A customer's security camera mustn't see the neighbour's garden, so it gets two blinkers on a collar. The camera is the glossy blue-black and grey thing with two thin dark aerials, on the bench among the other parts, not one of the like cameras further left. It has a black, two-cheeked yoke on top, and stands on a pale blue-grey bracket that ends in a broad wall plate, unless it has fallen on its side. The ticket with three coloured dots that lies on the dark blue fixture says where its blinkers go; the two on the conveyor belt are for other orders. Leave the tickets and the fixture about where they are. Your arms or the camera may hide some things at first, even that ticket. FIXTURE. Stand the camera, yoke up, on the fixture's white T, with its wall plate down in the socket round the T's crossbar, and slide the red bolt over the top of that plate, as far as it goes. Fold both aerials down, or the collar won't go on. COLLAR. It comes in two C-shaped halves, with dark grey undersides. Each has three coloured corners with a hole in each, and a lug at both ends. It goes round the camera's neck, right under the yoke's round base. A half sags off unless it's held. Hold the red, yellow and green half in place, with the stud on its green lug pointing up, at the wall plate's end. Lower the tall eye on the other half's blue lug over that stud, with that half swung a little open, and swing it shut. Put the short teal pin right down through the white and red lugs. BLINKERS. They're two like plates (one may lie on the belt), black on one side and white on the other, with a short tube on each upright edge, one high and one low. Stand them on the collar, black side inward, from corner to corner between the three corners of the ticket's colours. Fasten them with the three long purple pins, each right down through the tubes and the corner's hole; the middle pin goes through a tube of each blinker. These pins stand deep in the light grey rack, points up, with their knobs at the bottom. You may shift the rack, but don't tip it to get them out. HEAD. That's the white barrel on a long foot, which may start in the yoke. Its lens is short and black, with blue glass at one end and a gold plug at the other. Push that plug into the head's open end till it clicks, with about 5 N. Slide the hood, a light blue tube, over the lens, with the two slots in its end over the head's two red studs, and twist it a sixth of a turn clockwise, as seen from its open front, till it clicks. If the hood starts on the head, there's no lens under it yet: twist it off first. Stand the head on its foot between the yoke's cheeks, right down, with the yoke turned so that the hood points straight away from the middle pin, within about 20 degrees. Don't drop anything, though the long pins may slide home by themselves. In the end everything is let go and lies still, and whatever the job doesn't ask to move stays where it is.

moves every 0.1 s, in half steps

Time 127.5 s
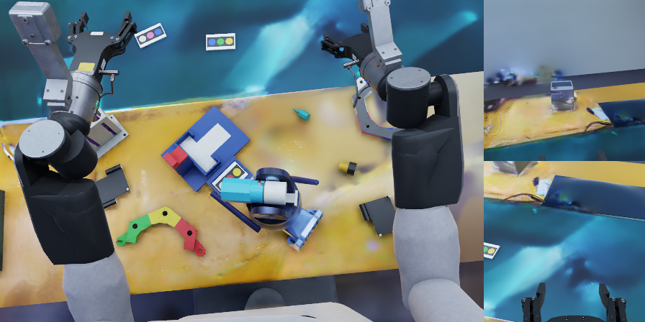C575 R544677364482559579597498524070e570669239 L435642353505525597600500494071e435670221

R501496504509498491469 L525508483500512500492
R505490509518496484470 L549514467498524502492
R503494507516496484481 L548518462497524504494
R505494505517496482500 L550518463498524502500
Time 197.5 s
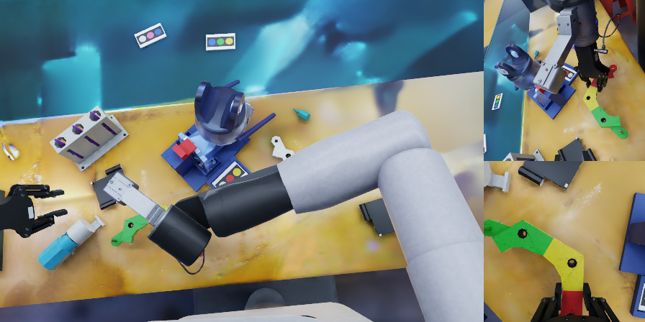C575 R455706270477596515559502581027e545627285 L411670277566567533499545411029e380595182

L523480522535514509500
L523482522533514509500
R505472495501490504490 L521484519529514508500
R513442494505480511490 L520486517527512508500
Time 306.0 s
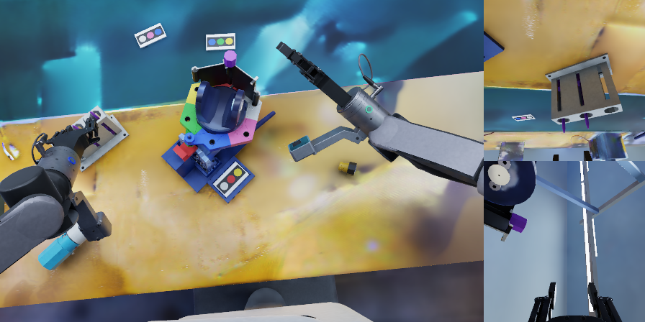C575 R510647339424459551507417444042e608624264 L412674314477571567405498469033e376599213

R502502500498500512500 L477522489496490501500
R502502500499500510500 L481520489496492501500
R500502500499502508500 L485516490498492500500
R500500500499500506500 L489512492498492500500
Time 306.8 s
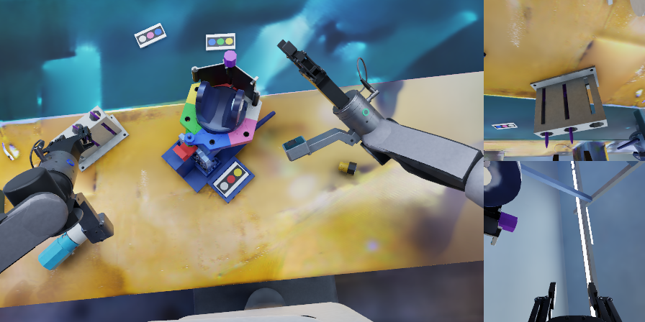C575 R511646339429453552515418445042e607629263 L407679312470573562409496460033e376600215

L495506495
L498504498
hold
hold
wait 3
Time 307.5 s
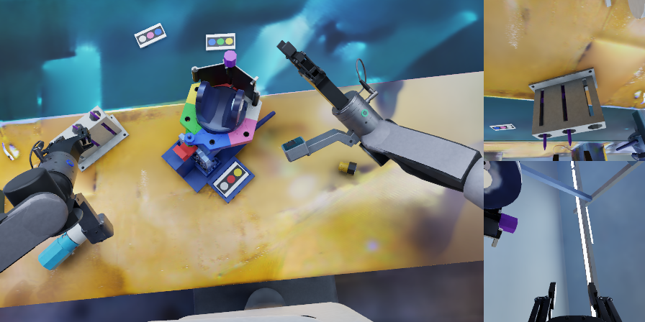C575 R511647339429453552515418445042e606630263 L406679311469573561409496459033e376600215

L495510507500500500488
L492518517500500500488
L489522521500500502492
L489522519
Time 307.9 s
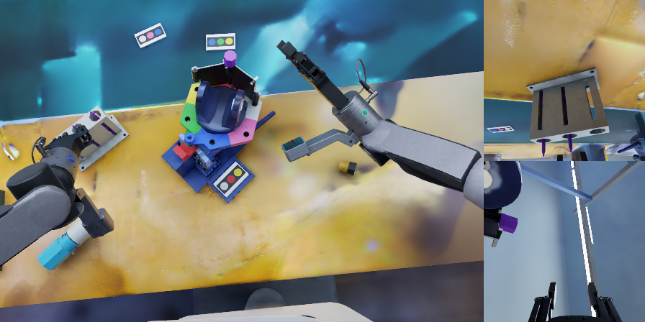C575 R511647339429452552515418445042e606630263 L405683314469573562409496459022e376600218

L492514511
L495512509
L494512513
L494512511
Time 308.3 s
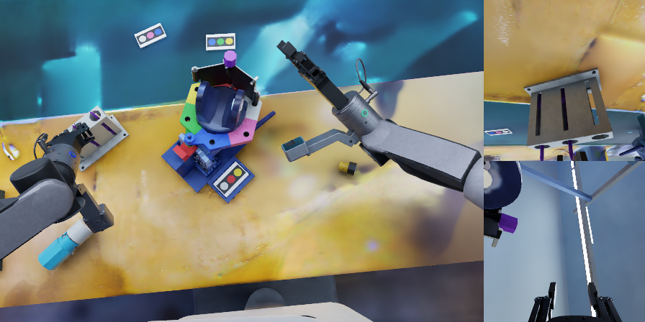C575 R511647339429452552515418445042e606630263 L404685316469573561409496459022e376600220

L495506507
L497508508
L497510510
L497510510
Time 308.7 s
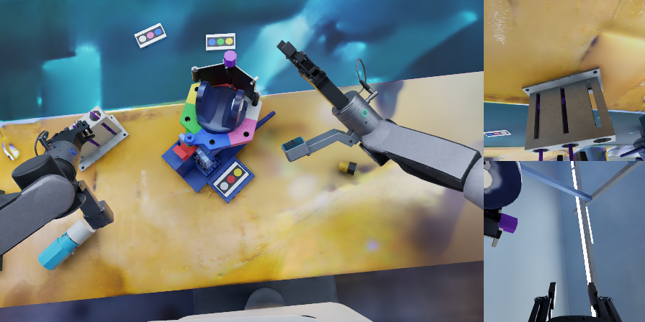C575 R511647339429452552515418445042e606630263 L403687318469573562409496459022e377600222

L495510507
L497506504
hold
hold
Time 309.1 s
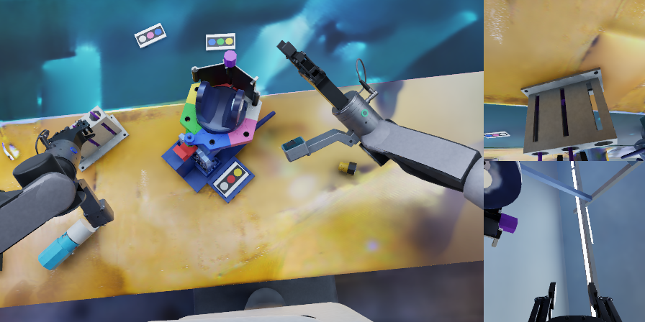C575 R511647339429452552515418445042e606630263 L402688319469573561409496459022e377601223

hold
L500500500500500500478
L500500500500500500478
L500500500500500500489
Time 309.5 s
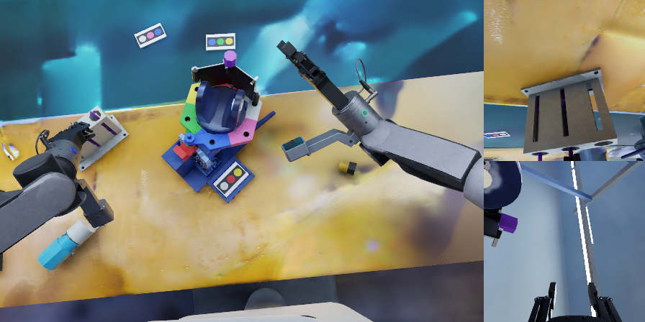C575 R511647339429452552515418445042e606630263 L402688319469573561409496459005e377601223

hold
hold
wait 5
L500470500
L500440500
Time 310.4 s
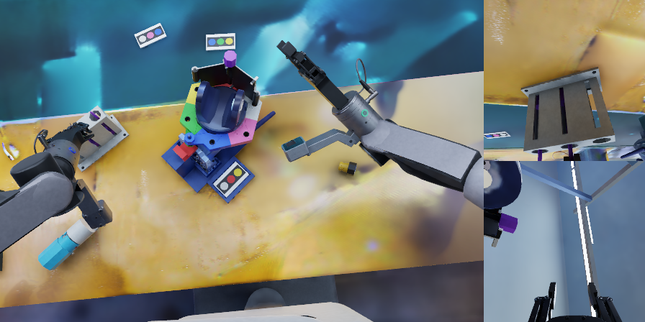C575 R511647339429452552515418445042e606630263 L402685318469573560409495460005e377600222

L499430506
L499428508
L499422506
L501428506
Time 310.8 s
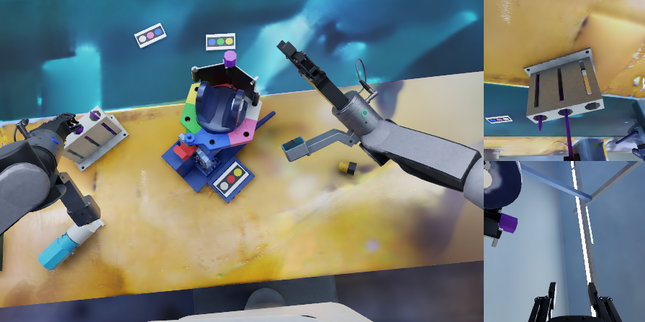C575 R511647339429452552515418445042e606630263 L402674318469574560409495459005e376598217

Re501512490 L503428507504500499496
Re501514490 L505422507505500497496
L505426509505500497496
L523432511510500487496
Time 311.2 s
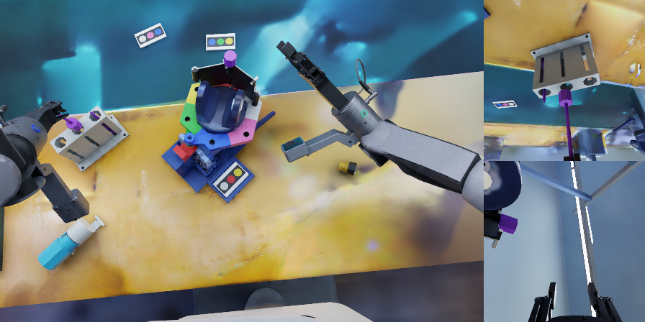C575 R511647339429452552515418445042e607631261 L404659319472574561409499459005e376597213

L541436512515500480496
L541442510515500480496
L543446510515500478496
L549444511518500474496
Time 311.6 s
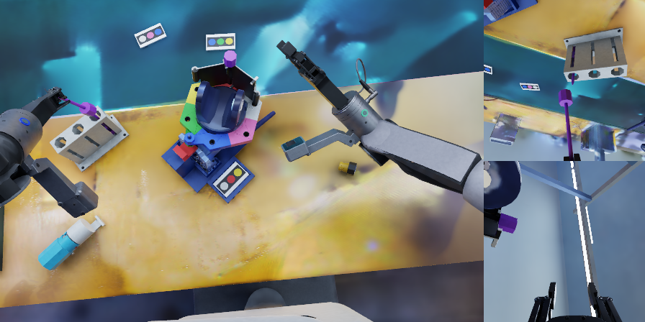C575 R511647339429452552515418445042e607631261 L413649321483571568410518460005e375597210

L539454510515500480496
Re499510492 L543460510516500476496
Re499512490 L557462510519500468496
L563470511521500467496
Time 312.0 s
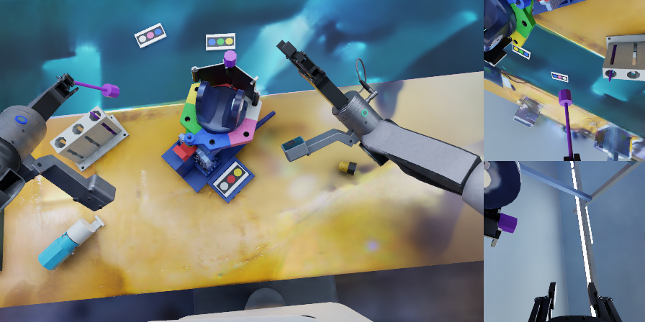C575 R511647339429452552515418445042e607632260 L422642323495565575415537462005e375598208

L563482509521500467496
L564496505517502468496
L564502505517502468496
L564506507517500466496
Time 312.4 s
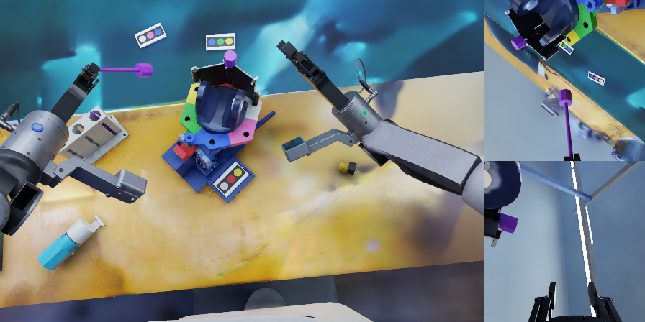C575 R511647339429452552515418445042e607632260 L436638326511550586430565471005e375599208

L566514503517500466496
L568516504517502468496
L568520504515502468496
L566520503515502466496
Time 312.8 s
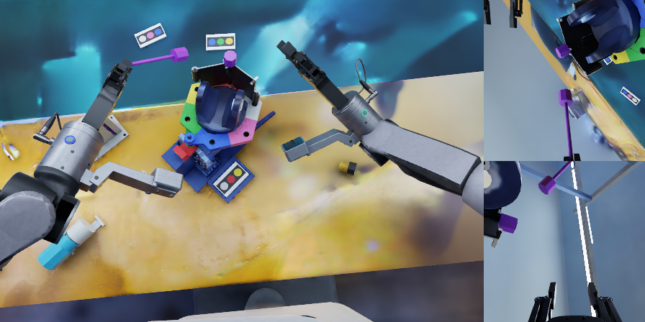C575 R511647339429452552515418445042e607633260 L450639328522532592449584482005e376600215

Re499510492 L566522503515502466496e506530555
Re499510492 L564524505515502468496e511540562
L566524505515502466496
L568522506517502468496
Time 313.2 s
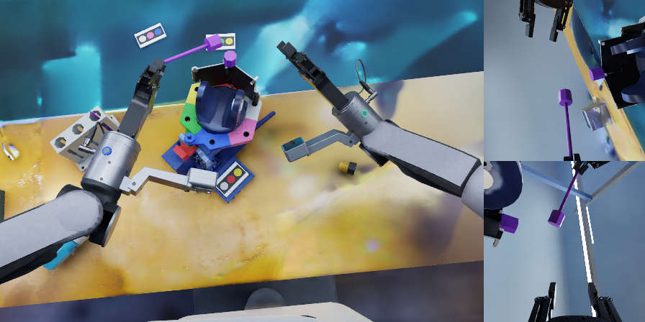C575 R511647339429453553515417446042e607634259 L463641330528513595471596495005e379607227

L568522506517502468496
L562520507514502470496
L552518505512500473496
L542514504509500479496
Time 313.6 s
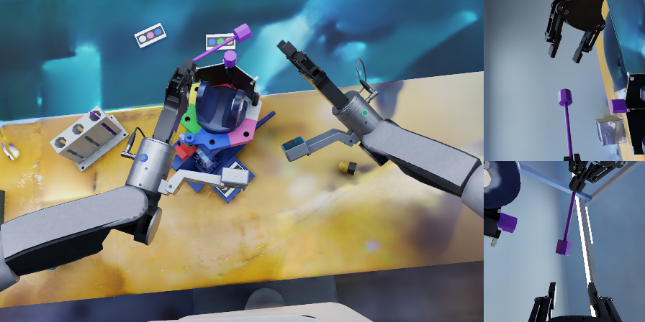C575 R511646339429452552515418445042e607634259 L473644331530497595490599506005e384618238

L524510501504500488496
L518504505505500491496e516536502
L518500505508500489496e518538503
L520506503506500489496
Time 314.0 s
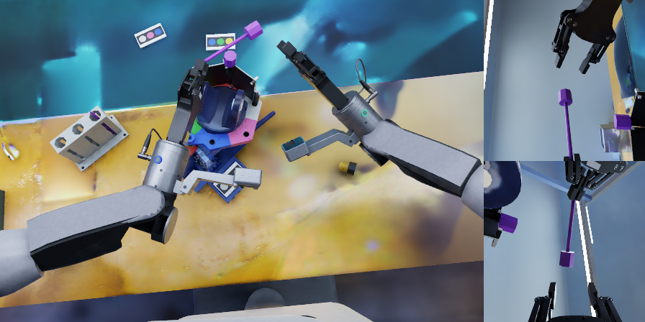C575 R511647339429452552515418445042e607634259 L478645332529490595499599511005e388626240

Re499510492 L516504502503500490496
Re499510492 L516504502503500490496
L514502502505500493496
L516502504505500493496
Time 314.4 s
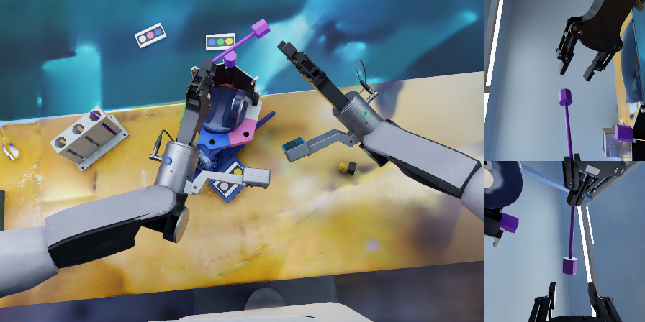C575 R511647339429453553515417446042e607635258 L481646332529485595505599514005e391631241

L512500504503500492496
L506500501
hold
hold
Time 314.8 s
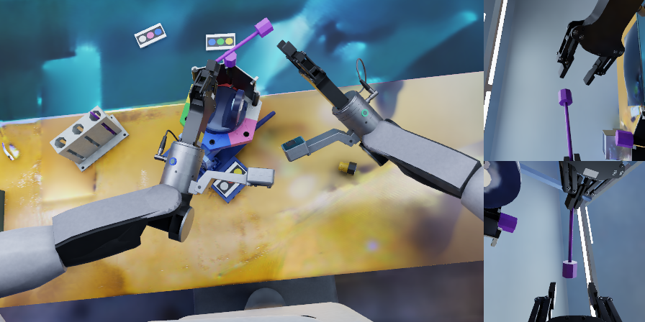C575 R511647339429452552515418445042e607635258 L482646332528484595507599515005e393633242

hold
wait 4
R484490512500496500500
R473482520498494500500
R473476522
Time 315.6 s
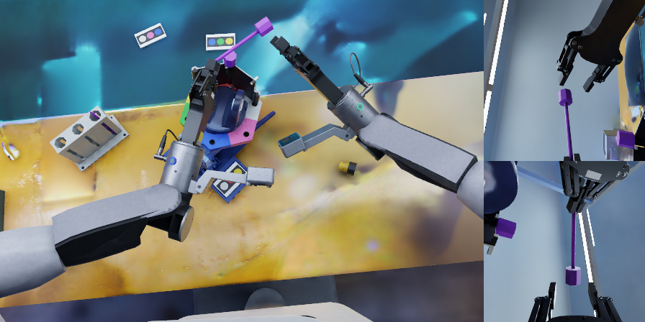C575 R508645341428453551516417447042e605635260 L482646332528484595508599515005e393633242

R479478517
R482482514500498500500
R486486512
R488488512
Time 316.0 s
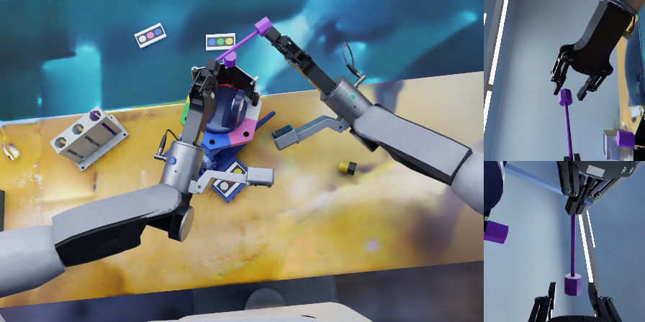C575 R504643344427454551516417447042e604635262 L482646332528484595508599515005e393633242

R488488510
R491488509
R491488509
R491490509
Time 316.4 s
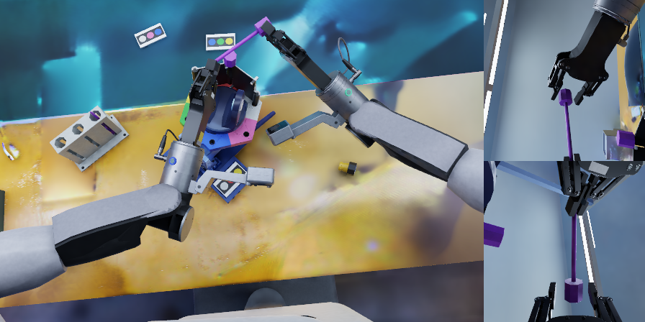C575 R502641345427454551516417447042e602635263 L482646332528484595508599515005e393633242

R493492505
R498496502
hold
hold
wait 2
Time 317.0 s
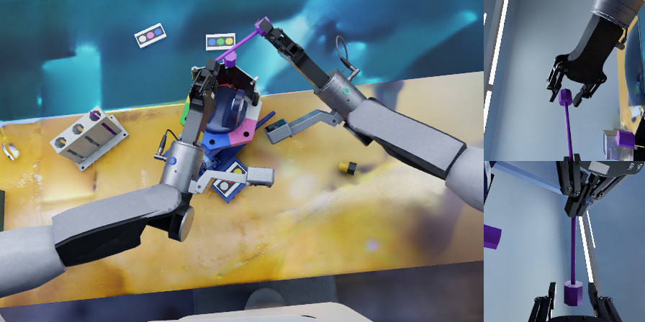C575 R501641346427454550516417447042e602635263 L482646332528484595508599515005e393633242

R502498502500500498460
R502498500500500498460
R500500498500500500471
R500500498500500500478
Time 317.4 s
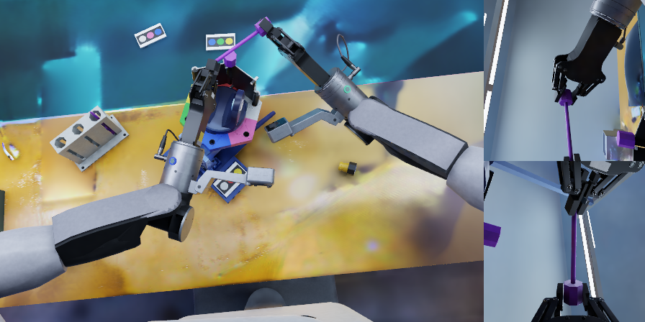C575 R502640346427454551516417447022e602635264 L482646332528484595508599515005e393633242

R500500498500500500478
R498500498500500500478
R498502500
R500502500
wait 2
L500500500500500500514
L500500500500500500514
L500500500500500500511
hold
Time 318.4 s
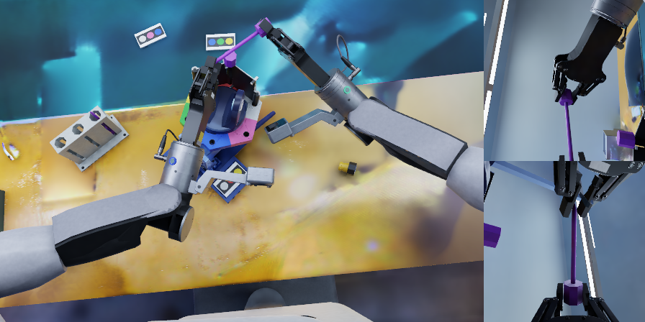C575 R502640346427454551516417447022e602635264 L482646332528484595508599515017e393633241

hold
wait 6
R503496519 L494506475
R509492536 L487510448
R510482526508498487490 L473522452494502513500
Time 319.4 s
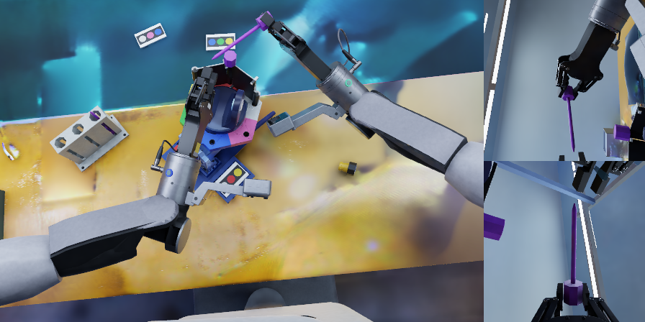C575 R502641349427454551516416448022e601635265 L481646328528483595508598516018e391633239

R507478507514498474490 L458528468488504527500
R510476497517498468490 L447522486487504533500
R510474489517498466490 L449518493487504534500
R510474489517498466490 L448516497489504535500
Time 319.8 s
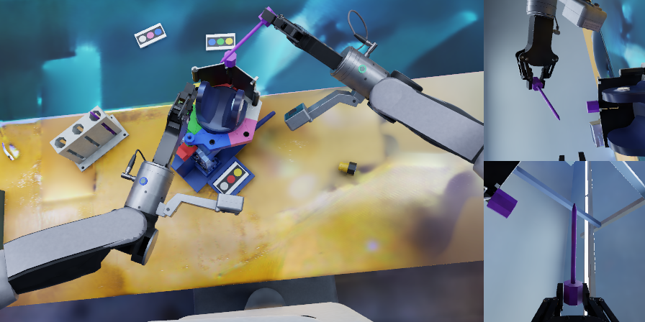C575 R503637348416469544496422438022e607625264 L471653323533501594483598504018e382619231

R508474487519498468490 L448516497489504535500
R508474489519500468490 L448516497487502534500
R508476489519500468490 L448516497487502533500
R508474489520498471490 L448514497489504533500e485468447
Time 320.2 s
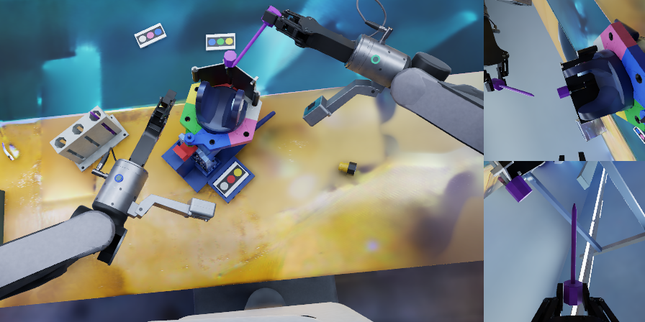C575 R504634346410485540479434428022e613617261 L461659322534520592459591496018e378609223

R508476487520498471490 L446516498489504535500
R508480487523500469490 L446516498489502533500
R508484487522500471490 L448514499489502533500
R508494487522500471490 L448516497487504533500
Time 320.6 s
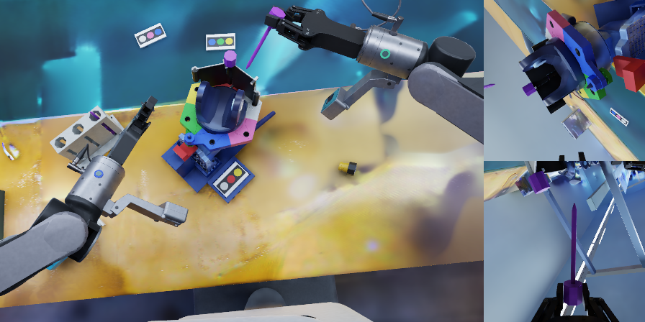C575 R505633343408500538466452419022e616612258 L450664321529537588437577489018e376604214

R508502487522498471490 L448516499487504533500
R506520487524498473490 L447514501489502535500
R506536487524500473490 L447514501489502535500
R506556487522498477490 L454512499490504529500
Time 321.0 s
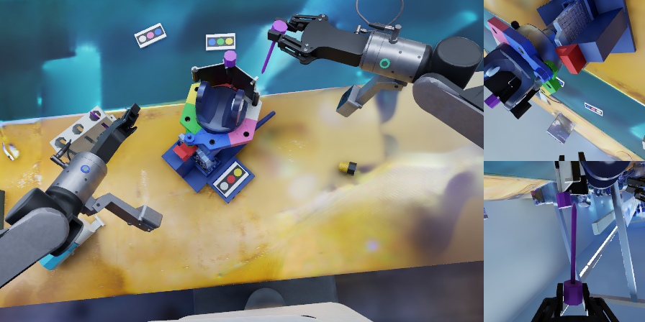C575 R506638341409512539460472413022e618609257 L441668320522551584421560484018e375602210

R504562486519498480490 L457510502492502525500
R504562488514500484490 L465508503493502521500
R480540471507498491490 L462512501492504525500
R460524456505498495490 L452514499489504533500
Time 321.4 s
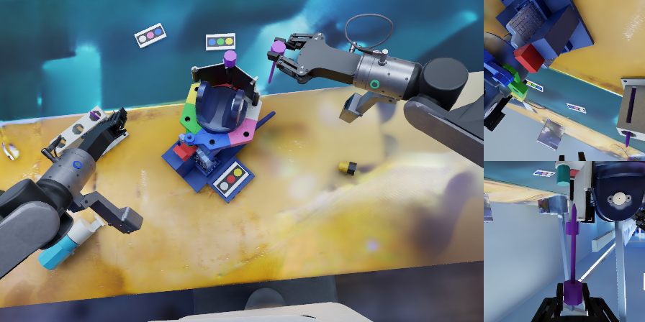C575 R505649337410519540457488410022e618610256 L431672319512561578410540483018e375602209

R467510465 L448518499487502534500
R486502484 L451514501489504533500
L473506502495502518500
L475506503496502516500
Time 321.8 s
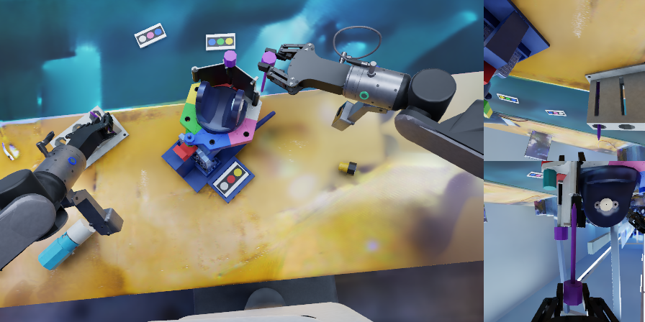C575 R502650334410519539458489410022e618611256 L423676318501568573404521482018e375601210

L470510500493504521500
L469510502493502521500
L486504502496500512500
L490502503497502510500
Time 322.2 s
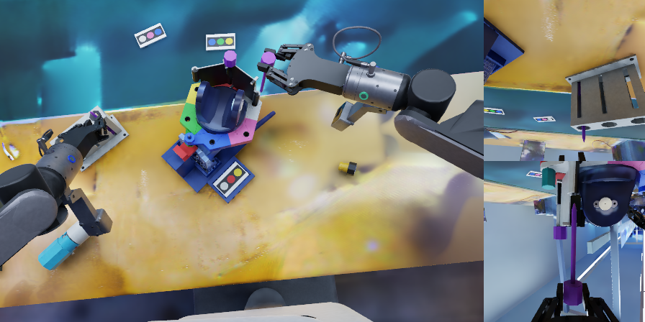C575 R502650334410519539458489410022e618611256 L418678318494571570402508483018e376601212

L486504500496502512500
L484502502497502510500
L488504500497502510500
L486504502497502510500
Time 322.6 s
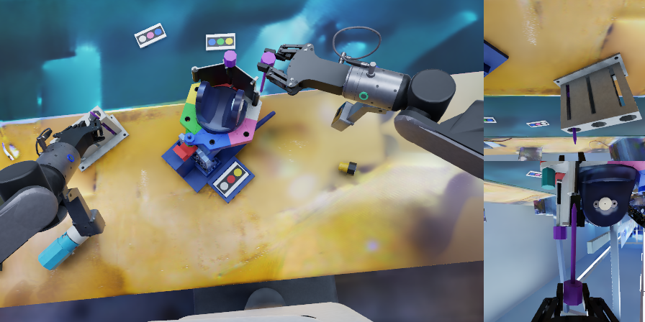C575 R502650334410518539458489410022e618611256 L415679318489572568401501483018e376602212

L488504500497502510500
L488504500497500510500
L496502501
hold
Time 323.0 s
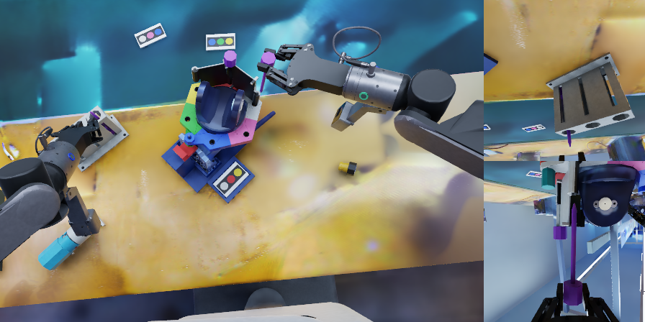C575 R502650334410518539458489410022e618611256 L413680318486573567401495484018e376602214

hold
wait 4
R495504503 L496518516
R491510507 L493534533
R493516507 L493538533
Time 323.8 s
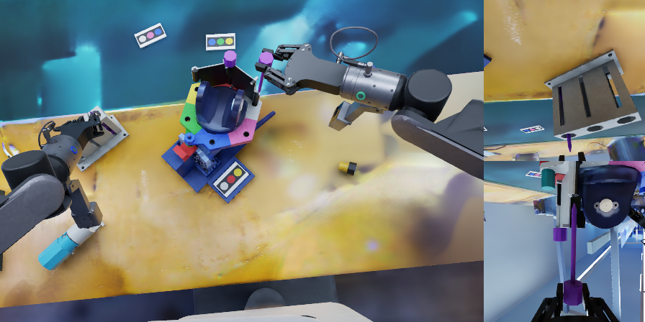C575 R501651335410518539459489410022e617612257 L412683322486573567401495484018e376602218

R495518505 L494532525
R496522501 L495526520
R496526499 L497524518
R496530497 L501514510
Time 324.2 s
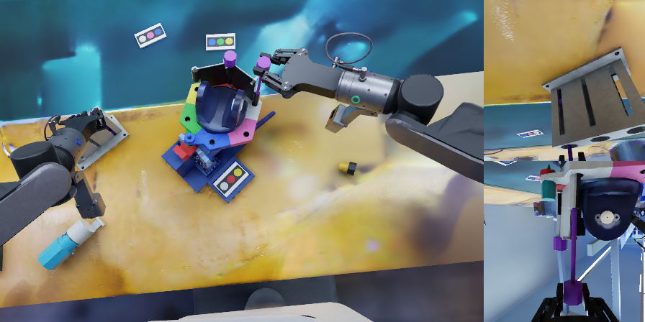C575 R500655335410518539459489410022e616613259 L411688327485573567401495484018e377604223

R497528495 L502506502
R497526493
R497524493
R496522497
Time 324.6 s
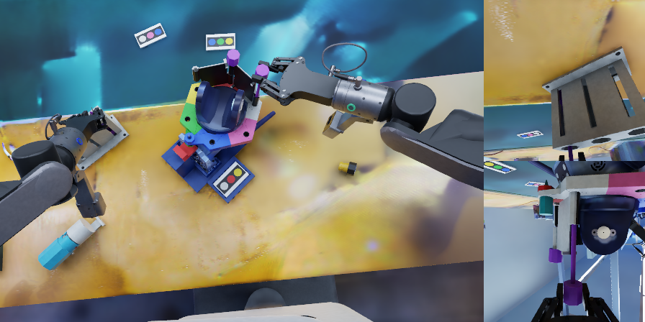C575 R499660333410518539459489410022e615615259 L411688327486573567401495484018e377604224

R498522500
R498522500
R498522500
R498516500
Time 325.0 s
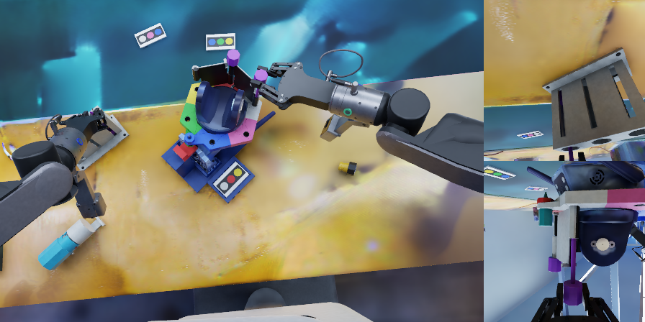C575 R499663333410518539459489410022e614616260 L411688327486573567401495484018e377604224

R500514500
R498514500
R498518500
R498518500
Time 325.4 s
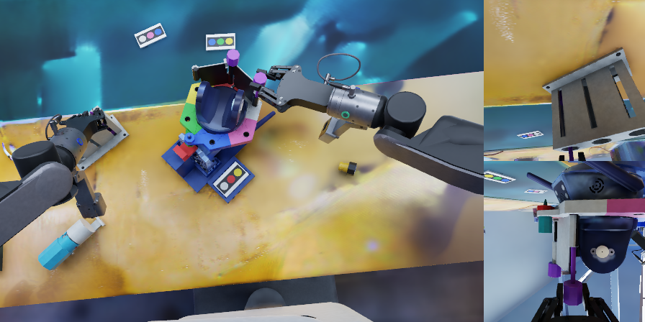C575 R498666333410518539459489410022e613617261 L411688327486573567401495484018e377604224

R500516500
R500510500
R500506502
R500504502
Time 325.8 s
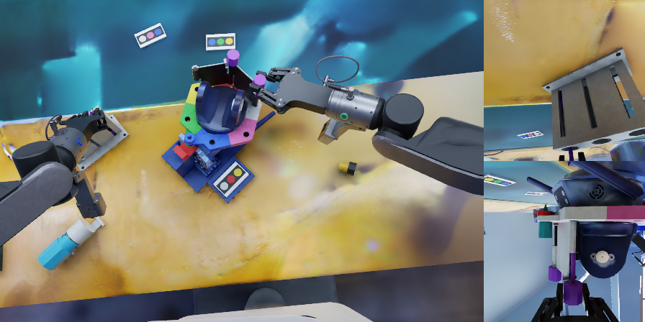C575 R498667333410518539458489410022e613618261 L411688327486573567401495484018e377604224

R502502500
hold
hold
R502502500498498500514 L500500500502500500482
R500500500498498500512 L500500500502500500482
